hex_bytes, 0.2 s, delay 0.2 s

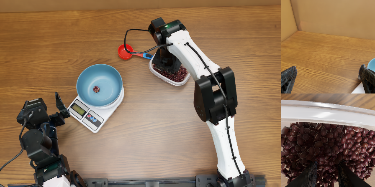R 94 847 401, 6 100 -4, 91 -7 -40, 27. L -322 717 235, -29 17 94, 95 0 30, 90. Camera 897, -1 94 34, 100 1 0

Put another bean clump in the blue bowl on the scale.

8008008008077FD800C86800800800800800800000
